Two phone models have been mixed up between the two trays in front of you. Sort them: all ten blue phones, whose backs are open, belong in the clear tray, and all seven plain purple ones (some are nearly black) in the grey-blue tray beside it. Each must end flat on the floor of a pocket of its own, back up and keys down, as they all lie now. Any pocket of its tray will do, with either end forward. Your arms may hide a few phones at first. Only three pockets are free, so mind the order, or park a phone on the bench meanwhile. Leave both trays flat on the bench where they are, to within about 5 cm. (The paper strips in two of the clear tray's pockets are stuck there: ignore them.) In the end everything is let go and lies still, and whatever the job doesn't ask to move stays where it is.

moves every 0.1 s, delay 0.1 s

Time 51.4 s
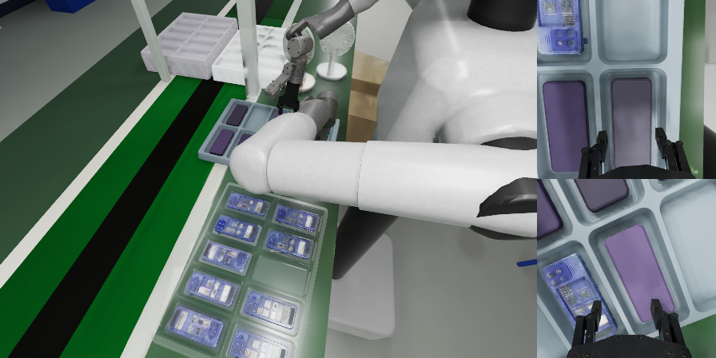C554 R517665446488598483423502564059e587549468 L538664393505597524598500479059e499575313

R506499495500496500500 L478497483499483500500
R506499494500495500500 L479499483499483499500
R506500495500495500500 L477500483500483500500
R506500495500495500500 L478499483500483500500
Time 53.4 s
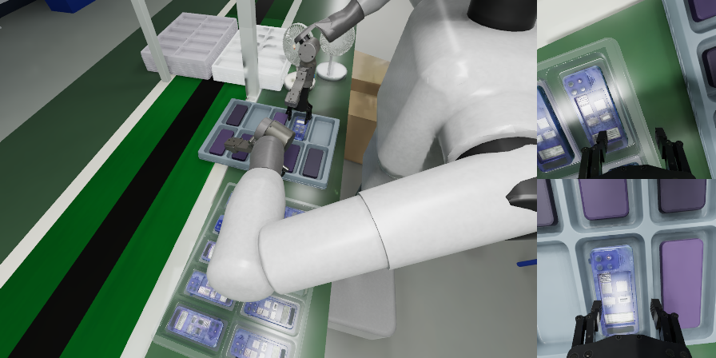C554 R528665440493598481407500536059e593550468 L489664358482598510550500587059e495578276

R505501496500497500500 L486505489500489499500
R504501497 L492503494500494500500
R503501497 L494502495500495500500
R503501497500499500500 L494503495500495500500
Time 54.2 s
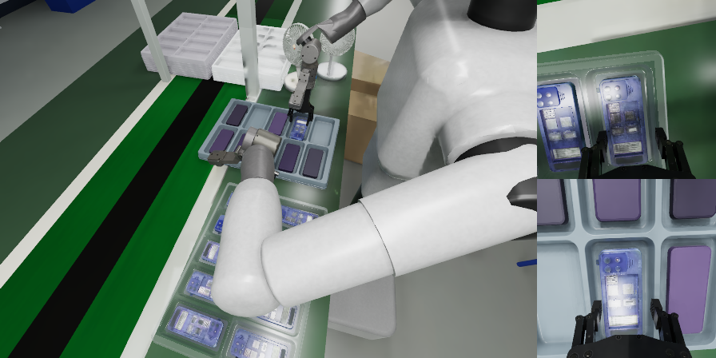C554 R529665438493598481405500532059e594550468 L483667353481598507533500594059e496579273

R503502499500499499500 L494502496500496500500
R503501498 L496502498500497500500
R502501498 L499501499
R502501499
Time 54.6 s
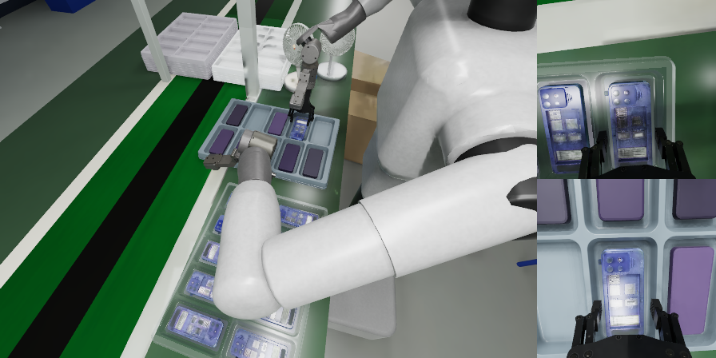C554 R530666438494598481405500531059e594550468 L481668352481598506530500596059e496579273

R502501499
R502501499
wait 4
R500503499 L500503500
R499506498 L500506501
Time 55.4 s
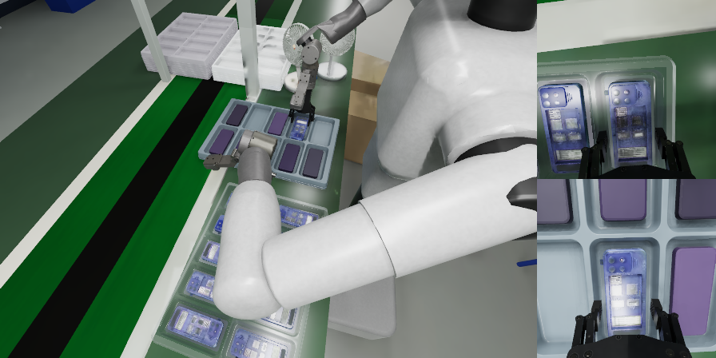C554 R530666438494598481405500531059e593550468 L481668352481598506530500596059e496579273

R499510498 L500510501
R500512500 L500512501
R501511501 L500512500
R501510502 L500510500
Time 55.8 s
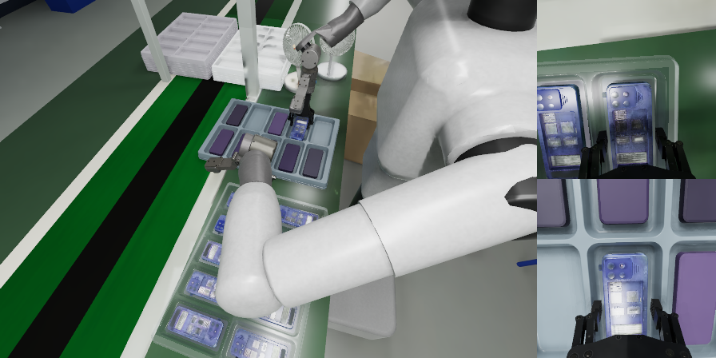C554 R530670437494598481405500531059e591551468 L481672352481598506529500596059e497581273

R500507501 L500508500
R500506501 L499506500
R500504501500500500460 L499504500500500500460
R501502501500500500460 L500502500500500500460e502505500
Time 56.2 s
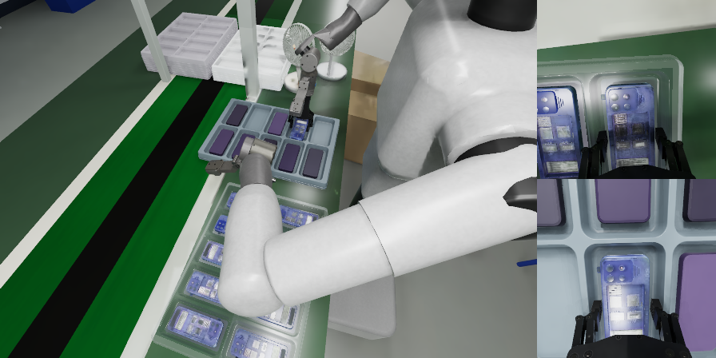C554 R530672437494598480405500531055e589551468 L481674352481598506529500596055e497582274

R500501501501501500460 L500501500500500500460e502505500
R500501501501501500460 L500501500500500500460
R500500501500500500460 L500501500500500500460
R500489501 L500490500
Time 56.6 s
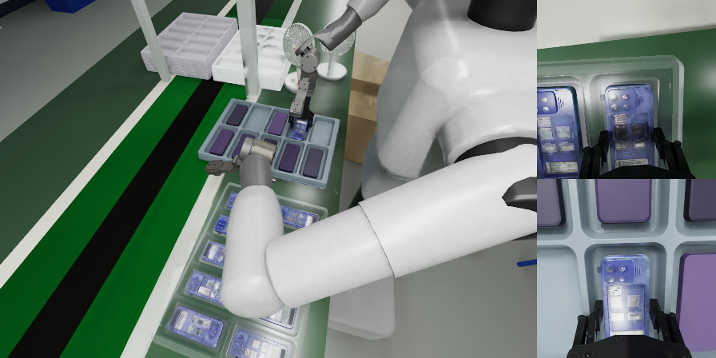C554 R530672437494598481405500531055e590551468 L481674352481598506529500596055e497582273

R500478501 L500479500
R496477497500503501490 L499478500
R491481494500504501490 L499485498
R487488484500508501490 L503489492
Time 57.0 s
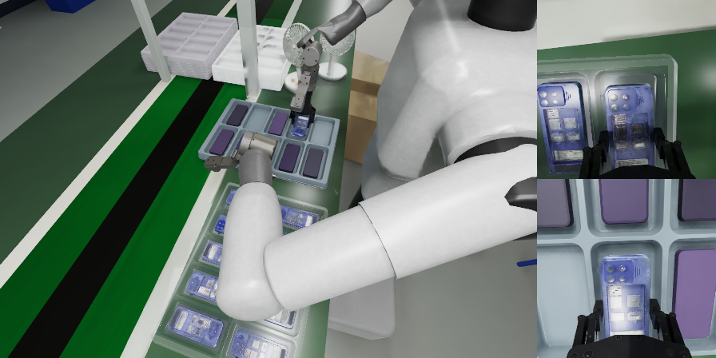C554 R530665436495598481406501533055e592550468 L482668351481598506529500596055e497580271

R483493477500512501490 L505489488
R483496471500513500490 L506493485
R483498471500513500490e483510500 L507497483
R483499471500512501490e483512499 L507499482
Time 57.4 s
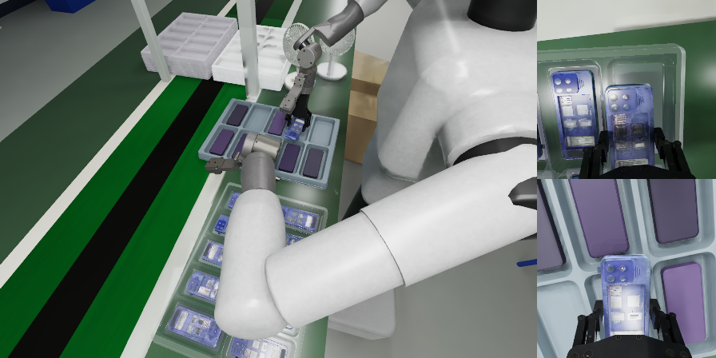C554 R523663427490598483414500551055e588551468 L484665346481598506529500596055e498579266

R485501470499513500490 L509499482
R485501470499513500490 L509499482
R483499470500513500490 L509500482
R484499470500513500490 L509500482
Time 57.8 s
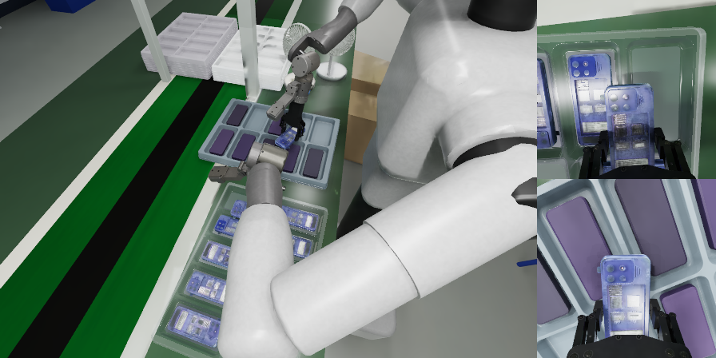C554 R517664416487598485427501568055e580556467 L488665338481598506529500596055e500578259

R483499470500513501490 L509499482
R484500470500513500490 L509499482
R484500470499513500490 L509500481e505490485
R483500471500513501490 L509500481e505490485
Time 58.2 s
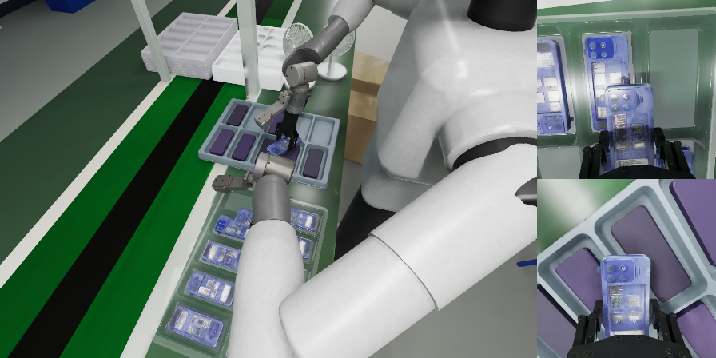C554 R511663404485598488442501581055e570563464 L491666331482598506529500596055e503576252

R483500472500514500490 L507498481
R483500470499513500490 L507498482
R481500472500514501490 L508499483
R482500472500514501490 L509500482
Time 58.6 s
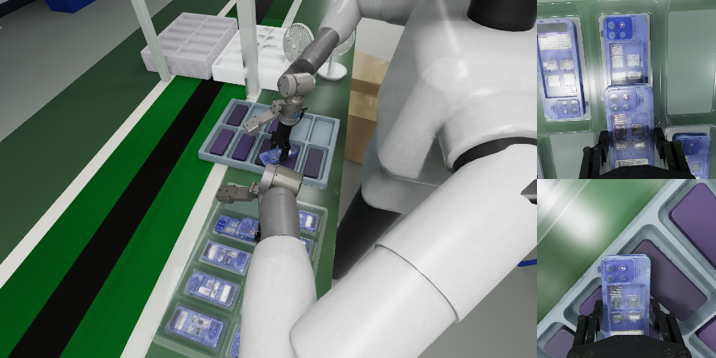C554 R505664393482598492460500592055e561570458 L494665323481598506529500596055e506573245

R482499471500513500490 L509500482
R482499471500514500490 L509500482
R481499471500514501490 L509499482
R482500471499514501490 L510499481
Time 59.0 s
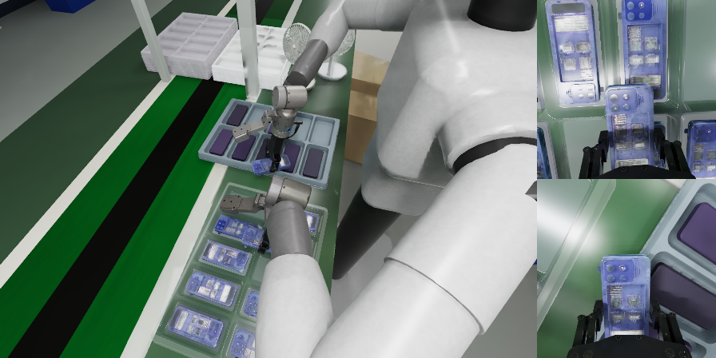C554 R498663381481598496480500598055e550576450 L497665316481598506529500596055e511570239

R482500471499514500490 L509499482
R483500472500514500490 L510500482
R482499471500514500490 L509500482
R483499471500514500490e475503470 L510500481
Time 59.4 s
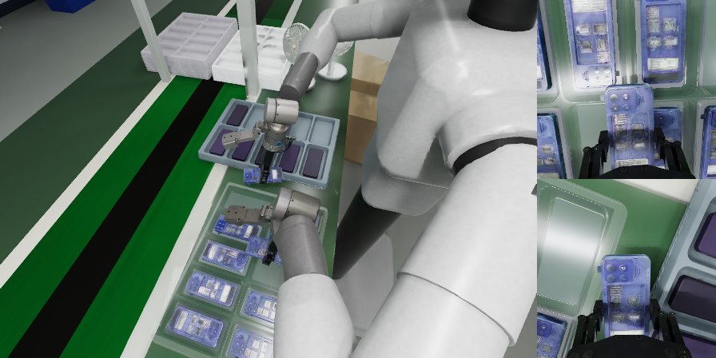C554 R492664370481598500500500600055e542580440 L501665309481598506529500596055e516568233

R482499471500514500490e476501469 L509499482
R487499484500508501490 L506499489
R489501486500507501490 L505501491
R489503486500509500490 L506502490
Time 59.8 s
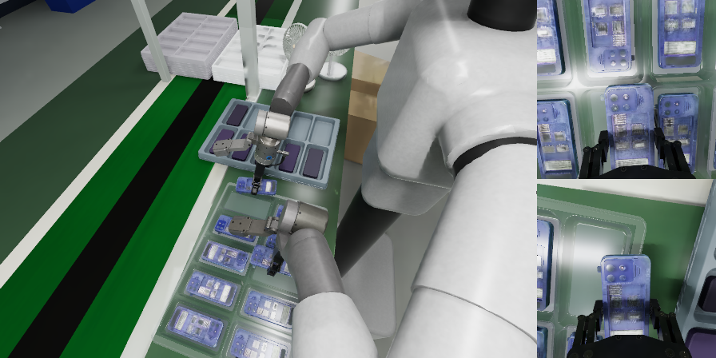C554 R487664362480598503515500599055e535582430 L503665304481598506529500596055e521565228

R490503482500508500490 L507502488
R493502490500505500490 L504501493
R495502492500504500490 L503500495
R494503493500505500490e494498490 L503500495
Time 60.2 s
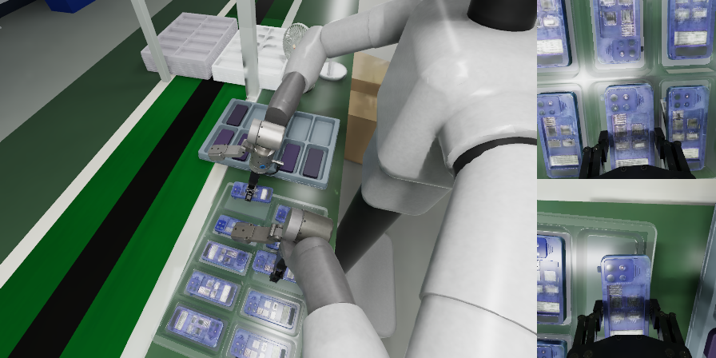C554 R484665357481598505523500597055e532584424 L505666300481598506529500596055e523564226

R495503491499505500490e494498490 L503501495
R494502494500504501490 L503501496
R494501495500503500490 L503500496
R495502494500503500490 L503500496
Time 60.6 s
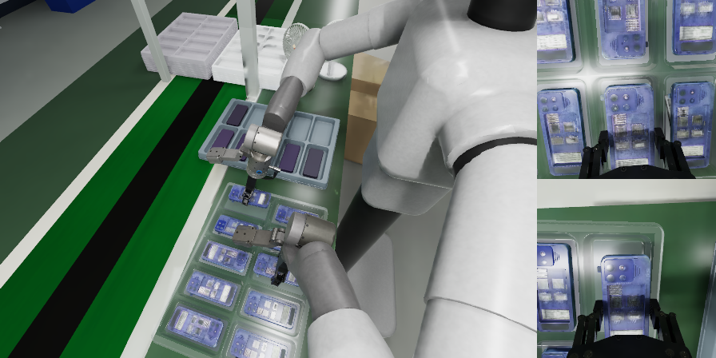C554 R483666354481598505528501596055e531584420 L506667298481598506529500596055e525563225

R495502495500504500490 L502500496
R496501495 L502500497
R497500498
hold
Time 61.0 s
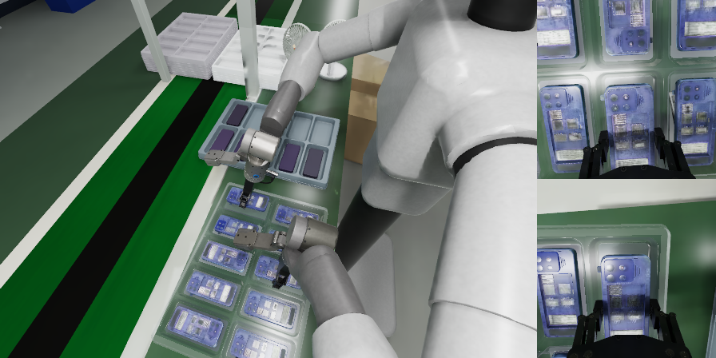C554 R481667352481598506531500595055e530584418 L506667297481598506529500596055e526563224

hold
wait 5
R499504500 L500504500
R498507500 L500507501
R499511500 L500511500
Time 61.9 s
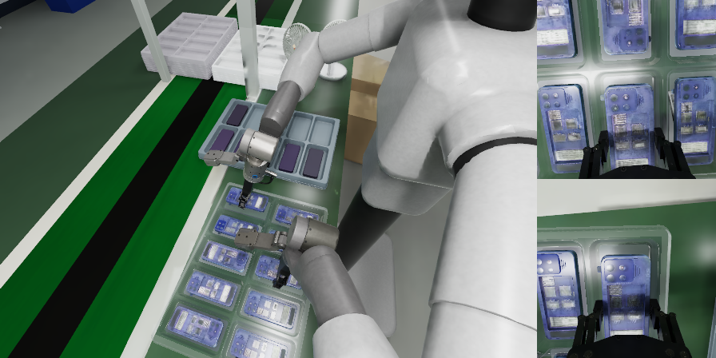C554 R481668352481598506532501595055e530585417 L507668297481598506529500596055e526563224

R500513500 L500513500
R501513500 L500513499
R501512500 L500511499
R501509500 L499509499
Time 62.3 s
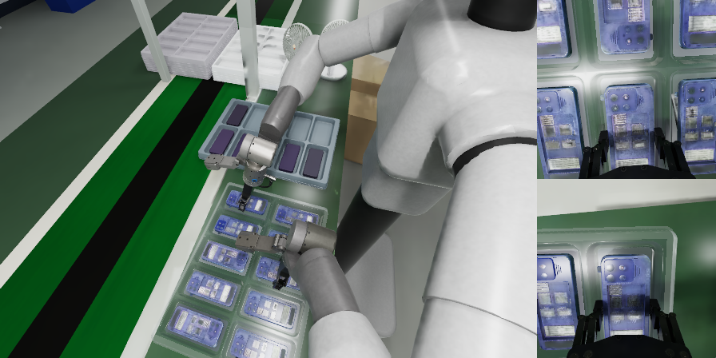C554 R481672352481598506532501595055e531586416 L507672297481598506529500596055e524565226

R501507501 L500507499
R500504500500500500514e503506498 L500504500499500500514
R500502500500500500505e503506498 L500502500499500500505
hold
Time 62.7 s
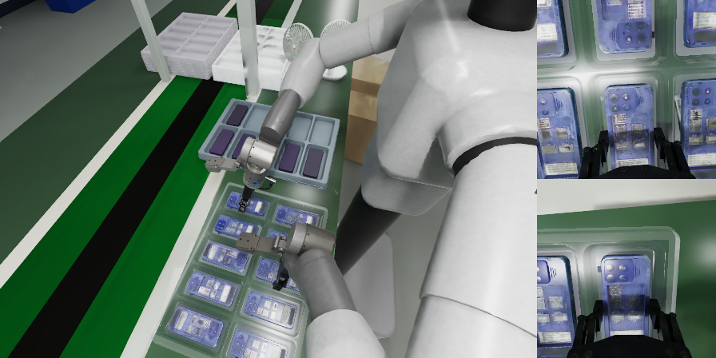C554 R480674352481598506532501595060e531588416 L507674297481598505530501595060e524566226

hold
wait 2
R500491500 L499491500
R500481500 L499482500
R497480500 L496481501
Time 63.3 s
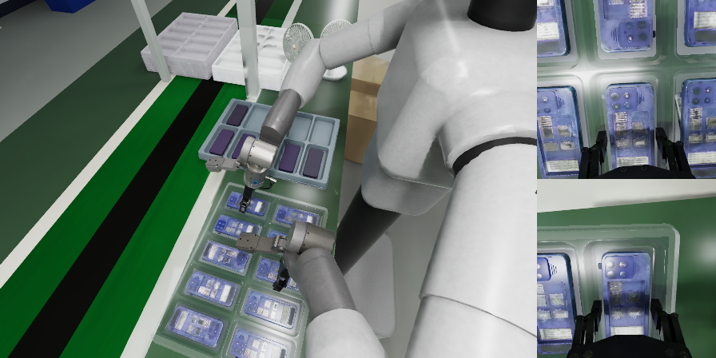C554 R481671352482598506532500595059e532588416 L507671297482598505529501596059e524565226

R496484500499500501500 L494485502
R496482501498500502500 L490483502
R495477502496500502500 L487479503
R495475502496500502500 L485477504
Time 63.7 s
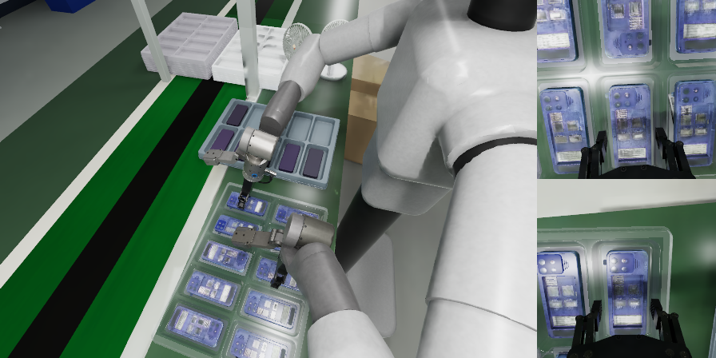C554 R480664352480598502532504595059e531585419 L504664298482598505529501596059e525563225

R494475502497500502500 L485477504
R495475501496500502500 L485477504
R494475501496500502500 L484476503
R496484502 L489485502
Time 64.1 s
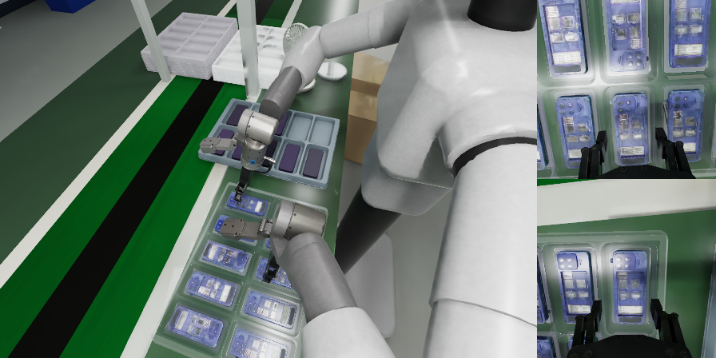C554 R479655352479598497532510594059e531583423 L499656299482598505529500596059e525560224

R498493501 L494494501
hold
hold
hold
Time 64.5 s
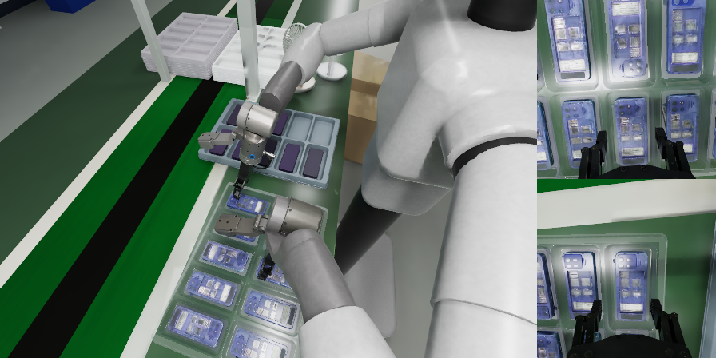C554 R478654352478597497532510594059e531582425 L498654299481598505529501596059e525560224

hold
hold
hold
hold
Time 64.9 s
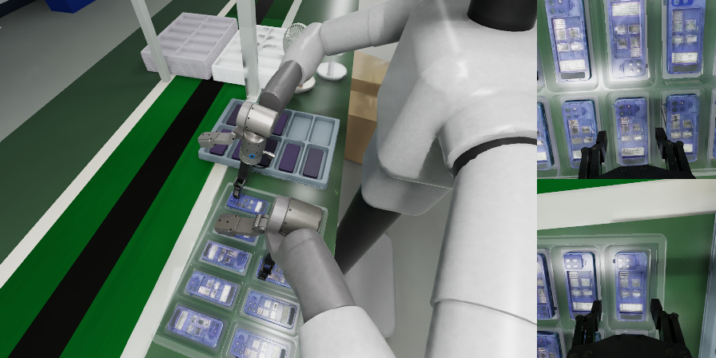C554 R478653352478597497532510594059e531582425 L498654299481598505529501596059e525560224

hold
hold
hold
hold
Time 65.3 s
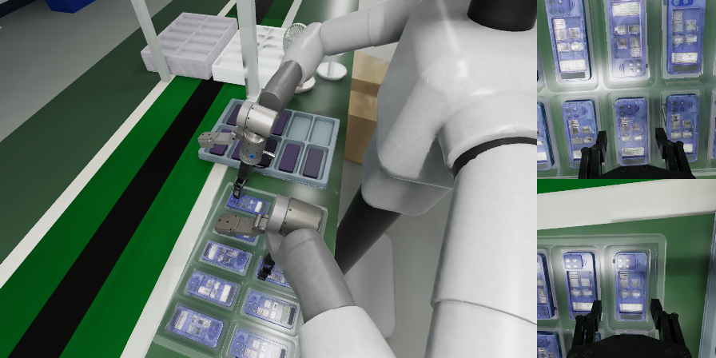C554 R478653353478597497532510594059e531582425 L498654299481598505529501596059e525560224

hold
hold
hold
hold
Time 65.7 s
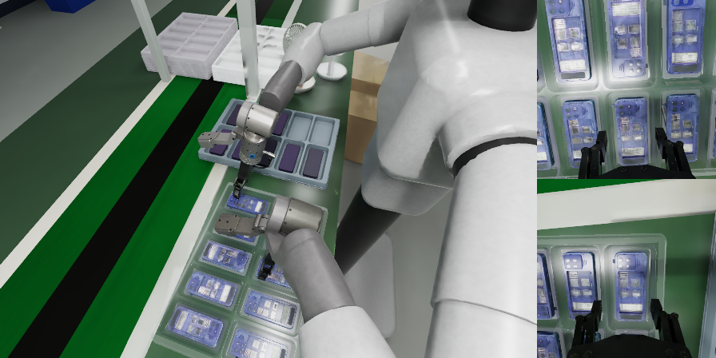C554 R478653353478597497532510594059e531582425 L498654299481598505529501596059e525560224

done
